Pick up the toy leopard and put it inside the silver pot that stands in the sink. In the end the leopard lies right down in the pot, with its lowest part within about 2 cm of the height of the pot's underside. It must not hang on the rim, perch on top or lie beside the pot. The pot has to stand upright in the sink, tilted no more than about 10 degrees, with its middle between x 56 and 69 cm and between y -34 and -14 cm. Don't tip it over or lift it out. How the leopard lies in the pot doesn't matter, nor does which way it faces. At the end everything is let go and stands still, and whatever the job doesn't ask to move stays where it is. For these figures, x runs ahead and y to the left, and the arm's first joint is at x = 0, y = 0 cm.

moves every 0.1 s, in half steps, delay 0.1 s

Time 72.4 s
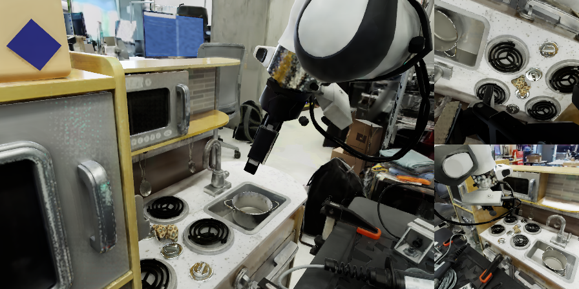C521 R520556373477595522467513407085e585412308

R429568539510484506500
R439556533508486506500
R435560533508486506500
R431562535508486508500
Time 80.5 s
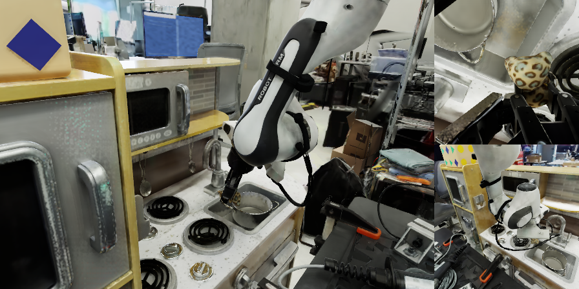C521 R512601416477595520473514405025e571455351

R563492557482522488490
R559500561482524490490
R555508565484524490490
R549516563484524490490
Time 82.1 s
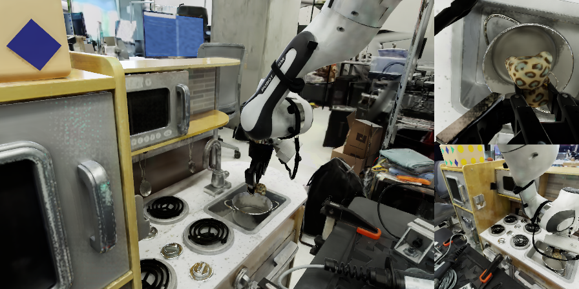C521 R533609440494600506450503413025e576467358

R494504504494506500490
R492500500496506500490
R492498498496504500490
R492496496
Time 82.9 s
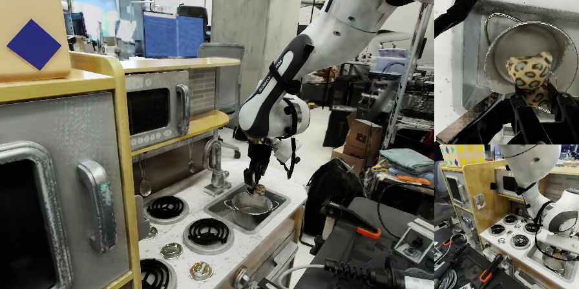C521 R533610441494600504448501415025e576469359

hold
hold
hold
hold
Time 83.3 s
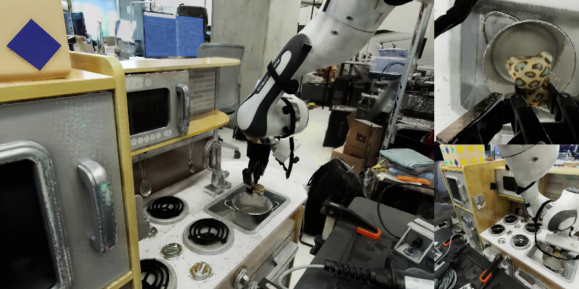C521 R532609441495600504448501415025e575469358

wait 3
R500518496
R500538494
R500564496
R496584500
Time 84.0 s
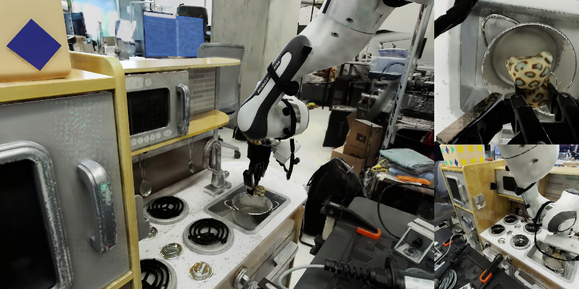C521 R533611440495600503448500415025e575470359

R492590508
R488588514
R486574518506500504490
R486560520508500504490
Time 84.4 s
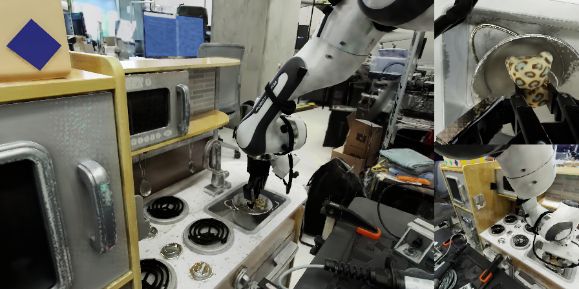C521 R534623438496600501448499415025e575479360

R486540520508500504490
R488526518506500504490
R488514516506500504525
R490506514506500504525
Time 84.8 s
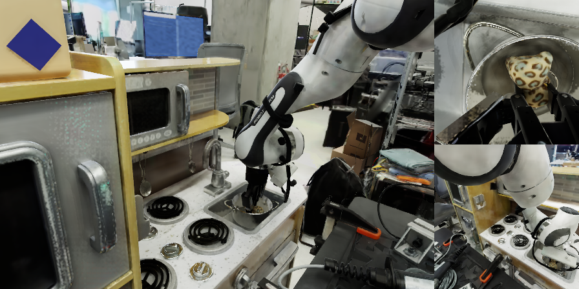C521 R533629439496600502448499415025e574485360

R492504510506500502525
R492504508504500502518
R494504508504500502509
R494506506
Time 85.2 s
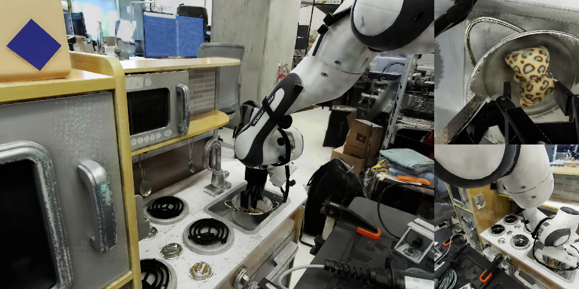C521 R533629440495600503448500415050e574486360

R496506506
R498504502
hold
hold
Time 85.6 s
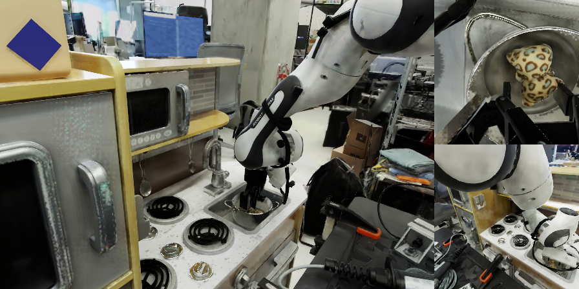C521 R532630440495600504448501415050e574487360

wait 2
R500480498
R502462496
R504428494
R508394490
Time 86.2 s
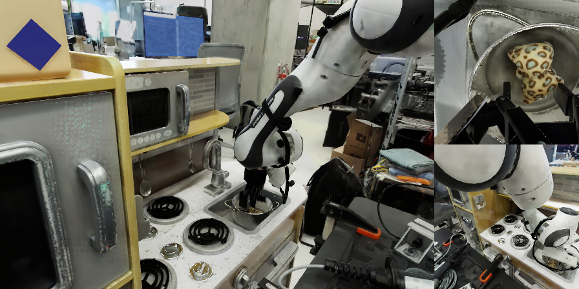C521 R532628442494600505448501415050e574486360

R518362478498500500507
R527340464496500498507
R539342447494500498533
R551350435492500496527
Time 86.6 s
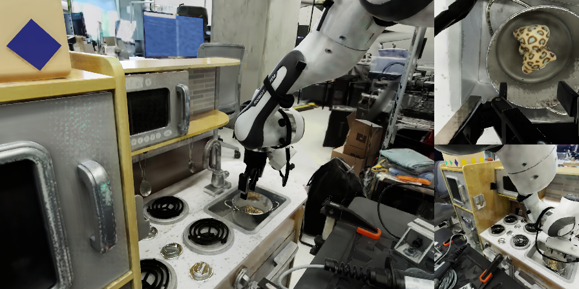C521 R531613445493599508448503415058e575474359

R557380427492500496525
R557404425492500496515
R547438433492500496507
R535462445492498498500
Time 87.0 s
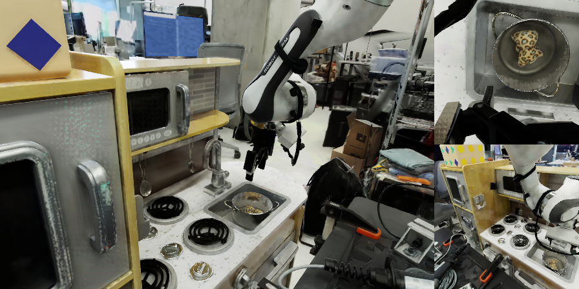C521 R535597441494600507447503415085e577458356

R525478458494498498500
R519486466
R516486472
R514484476
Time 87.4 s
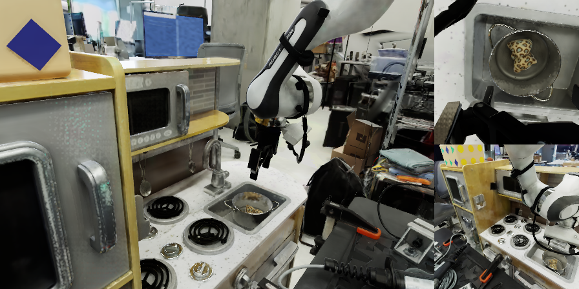C521 R537595438494600506447502415084e578454354

R512484480
R510486484
R508492488
R504498494
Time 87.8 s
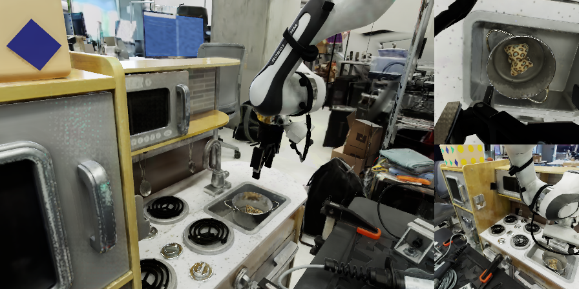C521 R538593435494600505447501415084e579452353

hold
R498506502
R498506504
R498506504
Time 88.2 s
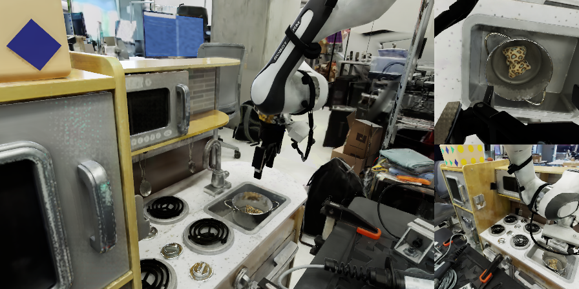C521 R539593434495600504448501415084e580450353

R498504504
R498504504
R498504504
R498504504
R498504506
R498504504
R498504506
R498504506
R498504506
R498504506
R498502504
hold
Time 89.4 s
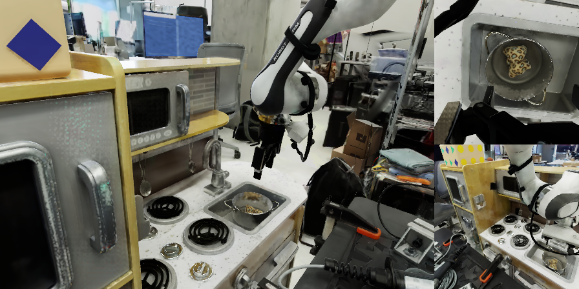C521 R539593435494600505448501415084e580451353

hold
hold
hold
hold
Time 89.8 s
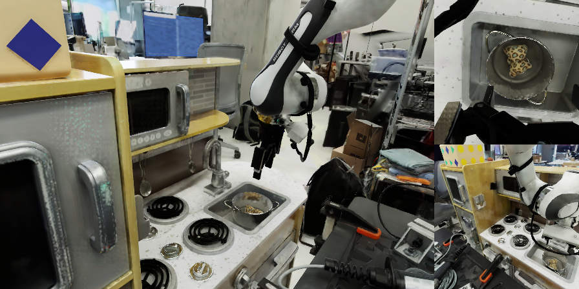C521 R538593435494600505448501415084e580451353

hold
hold
hold
hold
